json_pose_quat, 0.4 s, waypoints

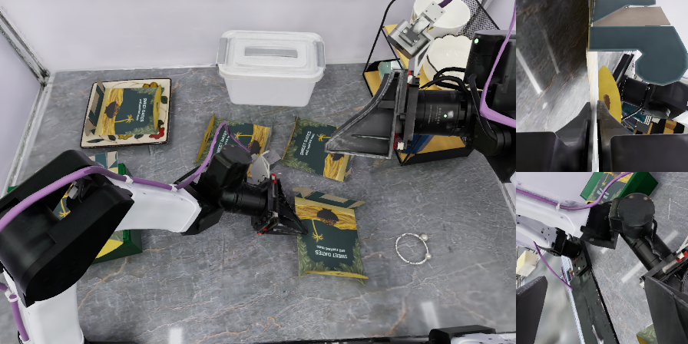R 274 -115 316, 19 96 -18, 66 -26 -71, 84. L 235 -86 64, 0 -90 -43, 2 -43 90, 2. Camera -2 -8 707, 49 1 -87, 0 -100 -1
{"right": {"position": [0.274, -0.115, 0.316], "rotation": [0.568, -0.737, -0.216, -0.298], "gripper": 0.084}, "left": {"position": [0.235, -0.086, 0.064], "rotation": [0.533, 0.846, 0.007, -0.004], "gripper": 0.002}}

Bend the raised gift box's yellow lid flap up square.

{"right": {"rotation": [0.567, -0.736, -0.217, -0.299], "gripper": 0.056}, "left": {"position": [0.235, -0.087, 0.057], "rotation": [0.490, 0.872, 0.007, -0.002], "gripper": 0.041}}
